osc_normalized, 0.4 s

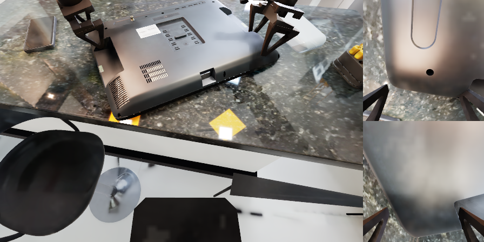R 615 -178 42, -17 21 -96, 99 5 -16, 100. L 654 272 40, 14 -4 -99, -85 -52 -10, 100. Base. Camera 218 24 308, 50 0 -87, 0 -100 0

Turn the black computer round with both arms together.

[-0.045, 0.006, -0.003, -0.001, 0.003, 0.005, -0.98, 0.014, -0.014, -0.012, -0.013, 0.002, -0.032, -0.99, 0.000, 0.000, -0.001]
